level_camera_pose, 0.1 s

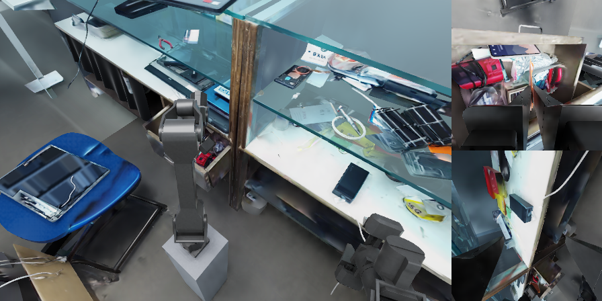R 331 605 210, 25 55 79, -29 83 -48, 84. L -138 730 640, -29 86 42, -71 -49 51, 2. Camera 1126, 0 79 62, 100 0 0
R583651303525555579471583452084 L466682410471586542429451551002

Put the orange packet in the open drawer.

R583651303526555579471583452086 L460690417467586538424452544000
